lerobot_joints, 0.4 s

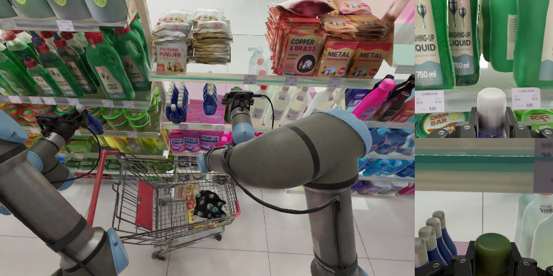R joints -63 -131 -106 44 66 5, 783 -185 -92, 99 2 -17, 2 -100 -1, 35. L joints -45 -127 -123 54 43 13, 648 497 -123, 98 -6 -18, -6 -100 0, 30. Camera 73 -89 511, 59 3 -81, 5 -100 0
{"right_j1.pos": -63.1, "right_j2.pos": -130.9, "right_j3.pos": -105.6, "right_j4.pos": 44.4, "right_j5.pos": 65.6, "right_j6.pos": 5.4, "right_grip.pos": 40, "left_j1.pos": -44.6, "left_j2.pos": -127.2, "left_j3.pos": -123.4, "left_j4.pos": 53.5, "left_j5.pos": 43.3, "left_j6.pos": 12.8, "left_grip.pos": 34}

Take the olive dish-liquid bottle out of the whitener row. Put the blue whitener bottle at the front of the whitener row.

{"right_j1.pos": -63.1, "right_j2.pos": -132.2, "right_j3.pos": -105.6, "right_j4.pos": 45.4, "right_j5.pos": 65.6, "right_j6.pos": 5.4, "right_grip.pos": 0, "left_j1.pos": -61.2, "left_j2.pos": -125.5, "left_j3.pos": -129.8, "left_j4.pos": 61.8, "left_j5.pos": 59.8, "left_j6.pos": 7.0, "left_grip.pos": 0}
